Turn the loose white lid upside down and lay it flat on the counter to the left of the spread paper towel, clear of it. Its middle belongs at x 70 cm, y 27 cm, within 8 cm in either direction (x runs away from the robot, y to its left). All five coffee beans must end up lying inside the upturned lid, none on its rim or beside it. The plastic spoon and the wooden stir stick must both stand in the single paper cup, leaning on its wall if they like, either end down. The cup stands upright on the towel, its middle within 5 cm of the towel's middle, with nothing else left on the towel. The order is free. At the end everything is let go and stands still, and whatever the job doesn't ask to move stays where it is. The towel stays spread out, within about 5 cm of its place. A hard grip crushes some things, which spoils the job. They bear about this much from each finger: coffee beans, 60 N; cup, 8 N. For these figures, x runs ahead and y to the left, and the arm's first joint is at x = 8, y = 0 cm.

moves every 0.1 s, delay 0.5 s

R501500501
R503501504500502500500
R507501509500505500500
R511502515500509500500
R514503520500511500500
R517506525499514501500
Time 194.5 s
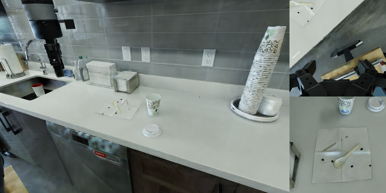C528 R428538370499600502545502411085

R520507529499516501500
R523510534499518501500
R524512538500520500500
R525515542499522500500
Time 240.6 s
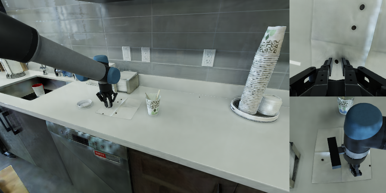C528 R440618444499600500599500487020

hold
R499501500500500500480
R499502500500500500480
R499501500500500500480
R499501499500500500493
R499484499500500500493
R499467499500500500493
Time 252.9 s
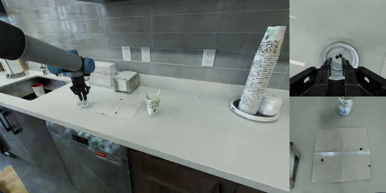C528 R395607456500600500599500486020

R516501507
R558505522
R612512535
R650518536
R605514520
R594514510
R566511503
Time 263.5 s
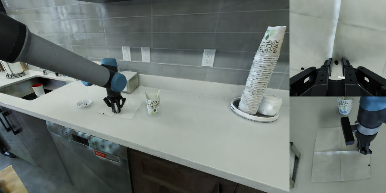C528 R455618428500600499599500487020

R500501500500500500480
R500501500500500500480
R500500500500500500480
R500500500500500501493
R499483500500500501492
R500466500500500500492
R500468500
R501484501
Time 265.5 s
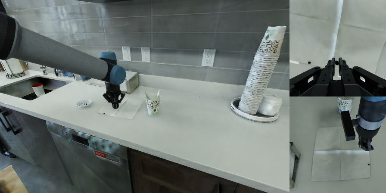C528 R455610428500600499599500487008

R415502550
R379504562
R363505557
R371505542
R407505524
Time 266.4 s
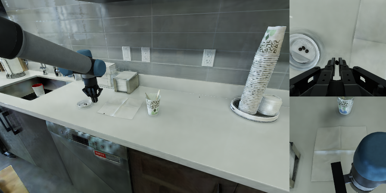C528 R402610452500600500599500487008

R499503500
R499502500
hold
hold
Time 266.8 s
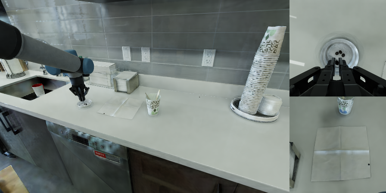C528 R395610454500600500599500487008

hold
hold
R500506500
R500512500
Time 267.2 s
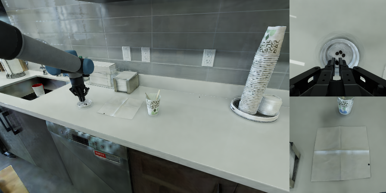C528 R395611454500600499599500487008

R500513500
R500511499
R500509499
R500508498
R500505499
R500502498500500500514
R500500499500500500512
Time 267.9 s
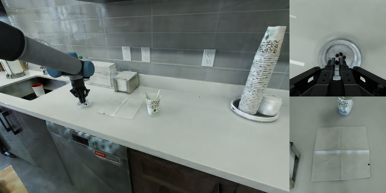C528 R395615454500600500599500487008

R500481499500500500512
R500462499
R500466499
R500483499
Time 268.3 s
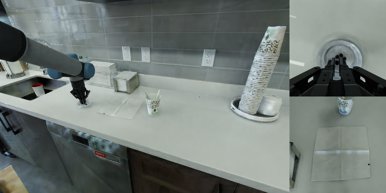C528 R395616454500600500599500487008

R500497500
R500497500
R500498500
hold
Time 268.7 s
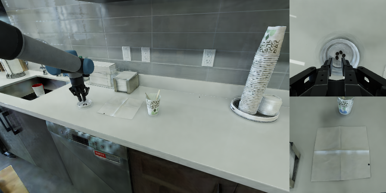C528 R395607454500600499599500487020

hold
hold
hold
R515502493500502500500
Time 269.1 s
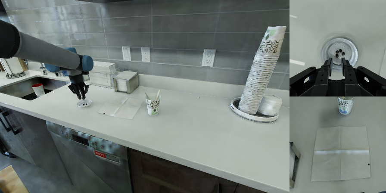C528 R395607454500600500599500486020

R549506476500507500500
R588512452500513500500
R607516432500517500500
R597517427500516500500
R566512443500512500500
R531506471500506500500
R509502492
hold
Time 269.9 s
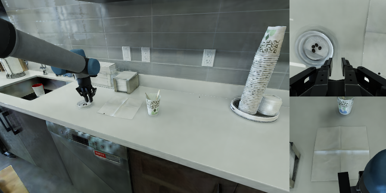C528 R424611436500600500596500471020

hold
hold
R501506502
R502516504
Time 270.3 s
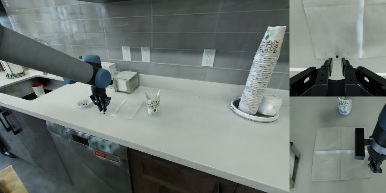C528 R436613426500600500593500464020

R502520505
R501515503
R500506501
R499503499
R499502499
R499502499
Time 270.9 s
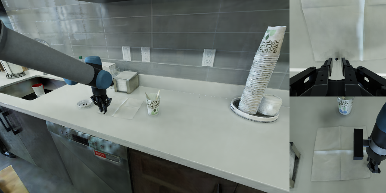C528 R437617427500600500593500464020

R499502500
hold
hold
R500500500500500500480
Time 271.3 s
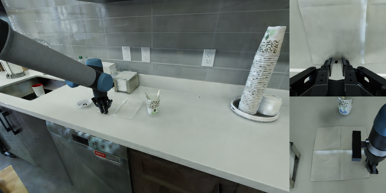C528 R437618427500600500593500464020

R500501500500500500480
R500500500500500500481
R500500500500500500494
R500483500500500500494
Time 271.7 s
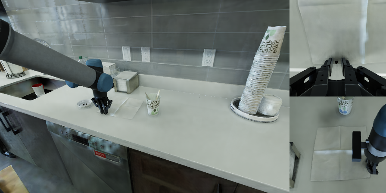C528 R437618427500600500593500464020

R500466500500500500494
R500469500
R500484500
R500497501
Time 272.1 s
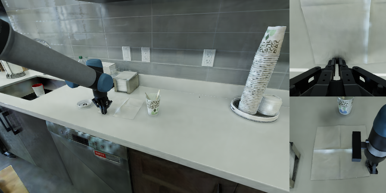C528 R437618427500600500593500464006

R500497501
R500497501
R500497501
R500498501
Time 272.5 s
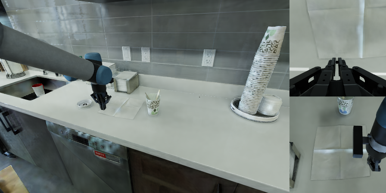C528 R437611427500600499593500464006

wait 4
R491499509
R466500530
R431501555
R404505566
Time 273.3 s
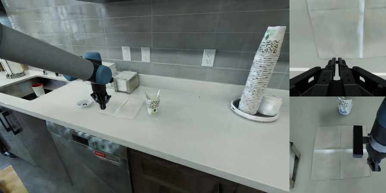C528 R437610427500600500593500464006

R399507559
R424507539
R462506517
R490504504
R500504499
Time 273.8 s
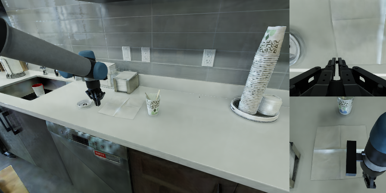C528 R417609443500600500593500464006

R500504499
R500505499
R500505499
R501503499
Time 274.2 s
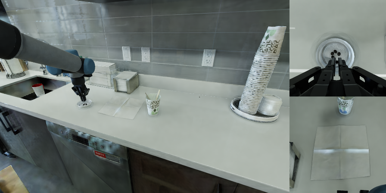C528 R398610453500600500593500464006

R501502499
hold
hold
hold
hold
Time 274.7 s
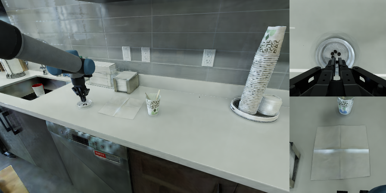C528 R398611453500600500593500464006

R500506499
R501512499
R501513499
R501510500
R500508500
R500506500
R500504500
R500500500500500500514
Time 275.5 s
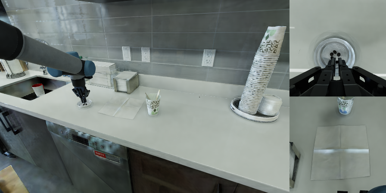C528 R398614452500600500593500464006

R500499500500500500514
R500480500500500500514
R500461500500500500505
R504462500508501496540
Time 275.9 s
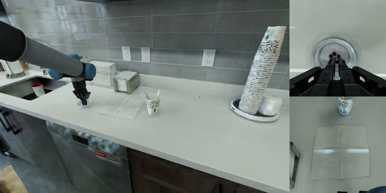C528 R398616452500600500593500464006

R508476499515503492540
R512488498521505489540
R511487498521506489540
R511487498521505488540
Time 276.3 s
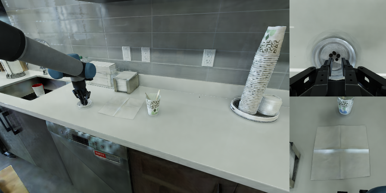C528 R398611452500600499593500464020

R510487498521505488532
R510488497520505488521
R510488497520505489509
R510488497520505489500
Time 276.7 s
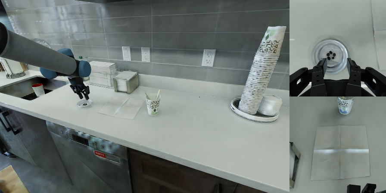C528 R401606451511598519591498459053

R510487497521505489500
R506491498514504493500
R502495499506502497500
R499498501
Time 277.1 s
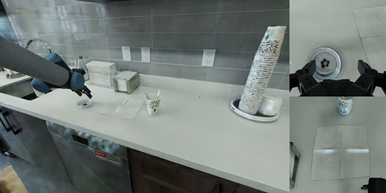C528 R406602450529585543587495451085

R499498501
R499497501
R499498501
R499498501
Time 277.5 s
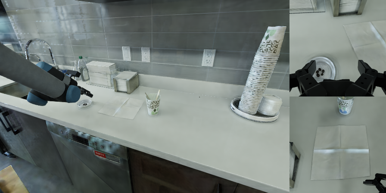C528 R408600449537575554585496447085

R499498501
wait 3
R506500500
R521503501502500501500
R543507501504501501500
R566512498507502502500
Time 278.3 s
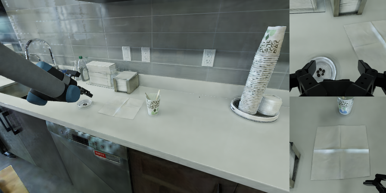C528 R408600450537575554585496447085

R584515492508503501500
R598515484510504501500
R606513474511504498500
R608510463512504496500
R604507453511503493500
R597505445510503492500
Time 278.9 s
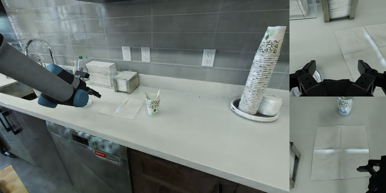C528 R428602450537571559584502446085

R585502441509503490500
R571500441508503490500
R555499447506503490500
R540500457504502492500
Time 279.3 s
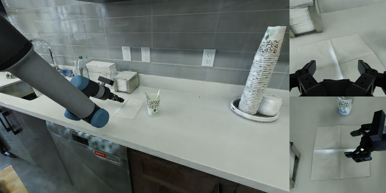C528 R466604438543560568581507442085

R523502472502501495500
R510503486
R501504496
R499504498
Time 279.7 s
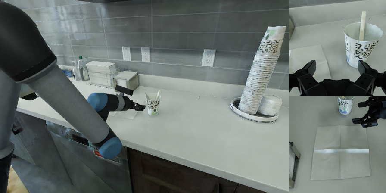C528 R494603418552546572580503440085

R499504499
R500504499
R500503499
R500502499
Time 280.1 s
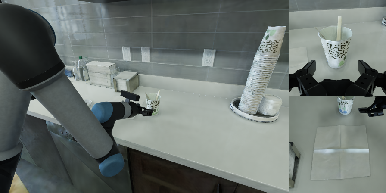C528 R500602412555542572579500439085

hold
hold
hold
R507502509
R523507530
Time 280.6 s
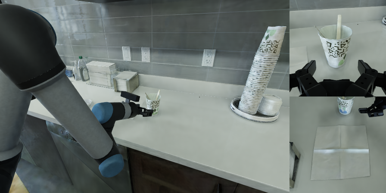C528 R500603411555542572579500439085

R536510550
R533510549
R517505528
R504501509
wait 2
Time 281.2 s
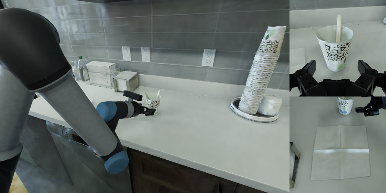C528 R507605420555542572579500439085

hold
hold
hold
R500499501500500500492
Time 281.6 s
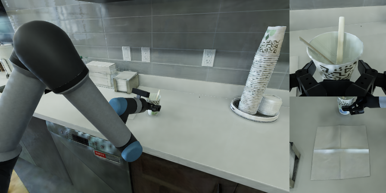C528 R511607427555543572579500439085

R500498500500500500492
R500492500500500500492
R500487500
R500480500
R500477500
R500471500
R500469500
R500478500
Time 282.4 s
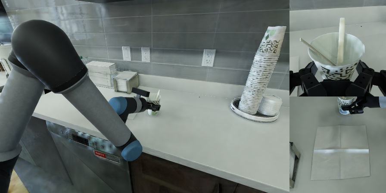C528 R511604427555543572579500439077

R500489500
hold
hold
hold
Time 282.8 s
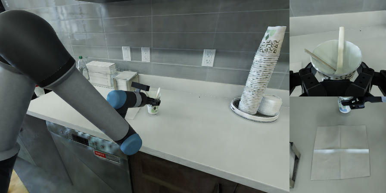C528 R511594427555543572579501439077

hold
R490501507
R463506524
R427512543499500500500
R398517552
R387517546
R397514533
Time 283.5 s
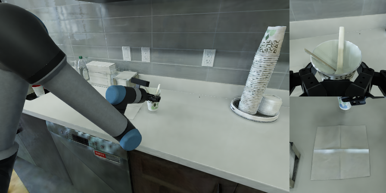C528 R510593427555543572579500439077

R427511518500500500500
R465508507
R491506501
R500505499
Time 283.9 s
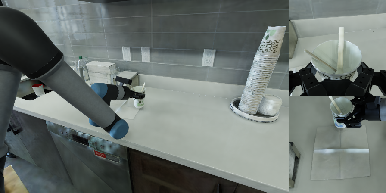C528 R479596444555543572579500439077

R500505499
R500504499
R500505499
R500503499
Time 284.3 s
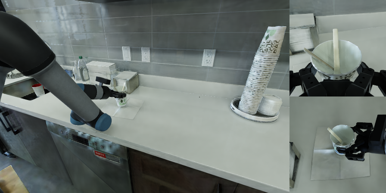C528 R461598448555542572579500439077

R500502499
hold
hold
hold
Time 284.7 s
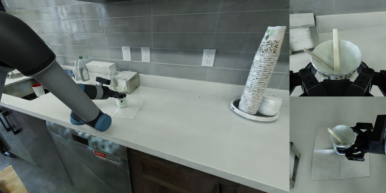C528 R461599448555542572579500439077

R500504500
R500508500
R500512500
R500512500
R500511500500500500508
R500509500500500500508
R500506500500500500508
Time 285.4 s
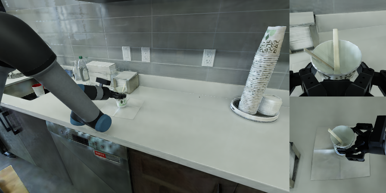C528 R461600448555543572579500439077

R500504500
R496497494
R491492488
R480479474
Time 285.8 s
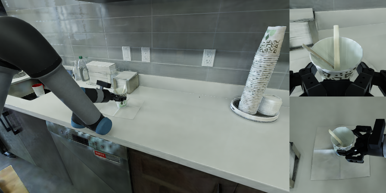C528 R461604448555543572579500439084

R472470465
R466463457
R465463457
R477475472
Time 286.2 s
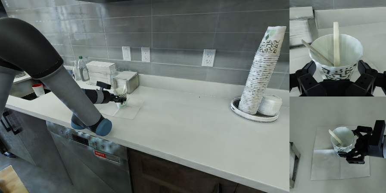C528 R459603445555543572579500439085

R489488488
R499498501
hold
hold
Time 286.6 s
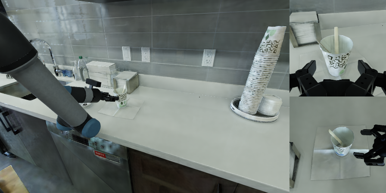C528 R448592431555543572579500439085

hold
hold
hold
hold
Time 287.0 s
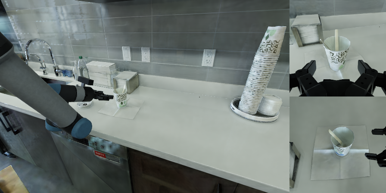C528 R447590429555543572579500439085

hold
hold
hold
hold
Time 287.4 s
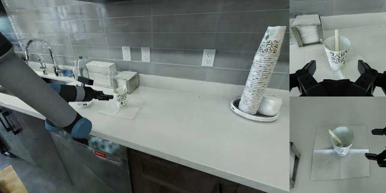C528 R446590429555543572579500439085

hold
hold
hold
hold
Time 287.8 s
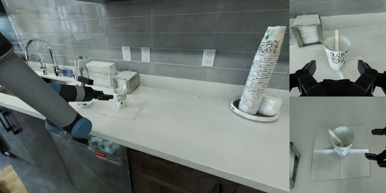C528 R446590429555543572579500439085

done
